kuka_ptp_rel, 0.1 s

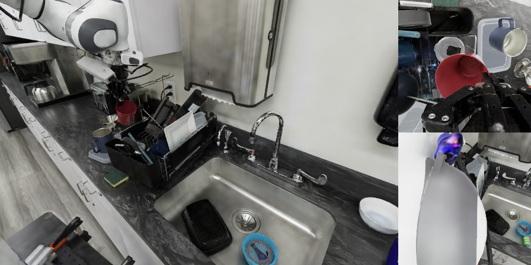R joints 8 -5 6 -124 20 125 3, 518 187 460, 5 29 -96, 1 96 29, 5. Camera 71 -458 740, 73 46 -51, 52 -85 -3

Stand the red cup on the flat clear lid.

PTP_REL {A1 1.58, A2 2.84, A3 1.38, A4 3.78, A5 -3.33, A6 -1.18, A7 3.29}
GRIP(0.0)
